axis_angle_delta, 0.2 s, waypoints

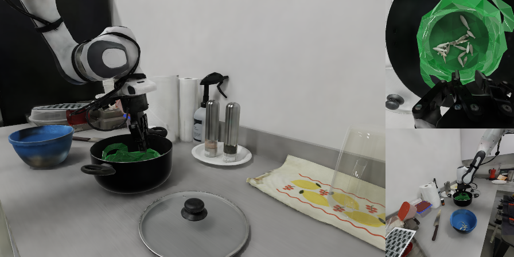R 622 -2 99, 11 -11 -99, 72 69 0, 37. Camera 239 -596 368, 68 68 -29, 71 -70 2

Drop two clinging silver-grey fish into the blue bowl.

position: 0.4 -0.4 -6.0; rotation: 0.26 0.32 0.91 7.2; gripper: 3.7
